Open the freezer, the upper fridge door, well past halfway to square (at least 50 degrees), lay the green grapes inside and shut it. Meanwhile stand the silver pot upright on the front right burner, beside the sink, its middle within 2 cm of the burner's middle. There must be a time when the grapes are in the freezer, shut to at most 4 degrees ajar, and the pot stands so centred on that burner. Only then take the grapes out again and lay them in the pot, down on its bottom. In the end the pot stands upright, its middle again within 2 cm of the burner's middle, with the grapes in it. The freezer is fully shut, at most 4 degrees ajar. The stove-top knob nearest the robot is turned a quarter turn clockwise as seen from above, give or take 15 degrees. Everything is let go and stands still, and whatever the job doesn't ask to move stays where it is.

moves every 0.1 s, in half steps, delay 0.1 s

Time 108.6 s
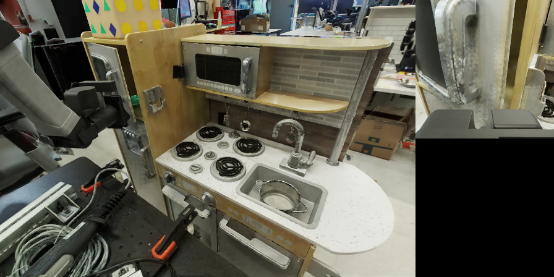C533 R424578412514512598599500486000

R522468532508496500500
R520468532508498500500
R516468528508498498500
R516468528508498498500
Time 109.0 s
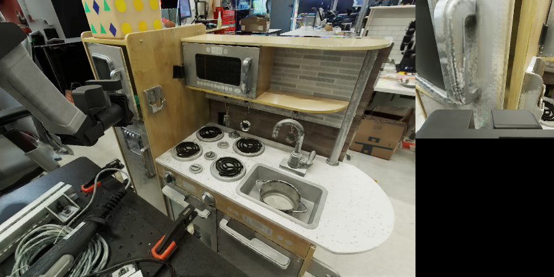C533 R426578414512512599599500488000

R518468530506498498500
R518468526506498500500
R514466522508500500500
R512468518508500498500
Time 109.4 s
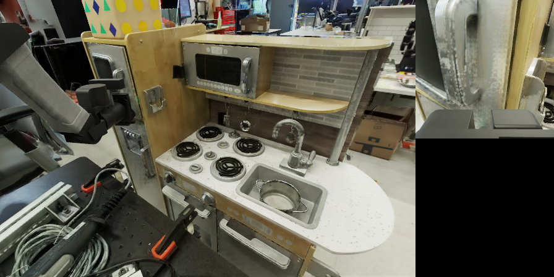C533 R427578416511513599599500489000

R512468518508500498500
R512468518508500498500
R512468518508500500500
R510470516508502500500
